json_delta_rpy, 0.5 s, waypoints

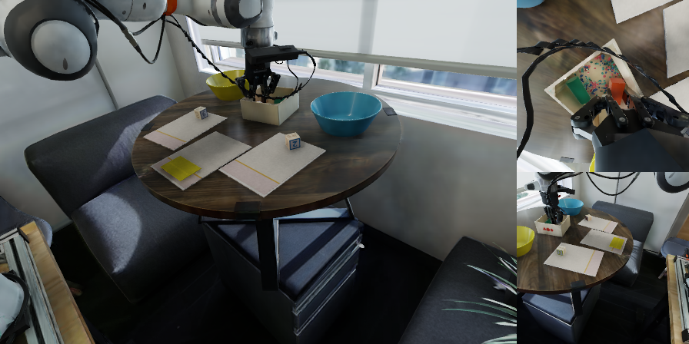R 768 21 36, -9 4 -100, -93 37 9, 30. Camera 232 -584 382, 51 62 -60, 71 -69 -11

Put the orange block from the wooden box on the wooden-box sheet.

{"arm": {"position": {"x": -0.5, "y": -0.8, "z": 44.4}, "rotation": {"roll": 0.0, "pitch": -3.1, "yaw": 0.0}, "grip": 0.00}}
